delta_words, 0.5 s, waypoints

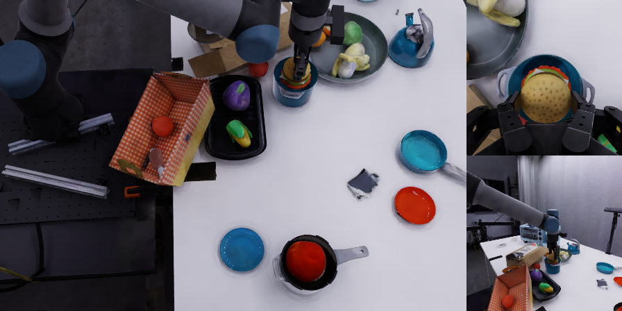R 155 809 658, 0 100 0, -11 0 -99, 60. Camera 926, -1 89 45, 100 1 0

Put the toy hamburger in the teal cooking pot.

R left 1 down 36 tipaway 0 close 40
